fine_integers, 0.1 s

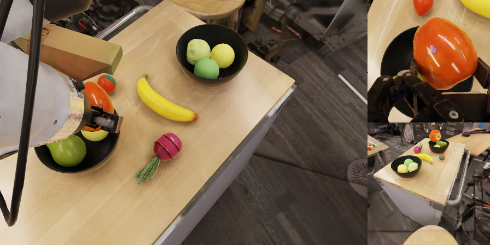R 593 -127 128, -34 29 -89, 88 43 -20, 72. Camera 879 -195 553, -30 35 -89, 76 65 0
59280,-12687,12769,-14650,-22387,-799,7233

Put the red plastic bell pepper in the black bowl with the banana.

59296,-12194,13112,-14613,-22535,-796,3188
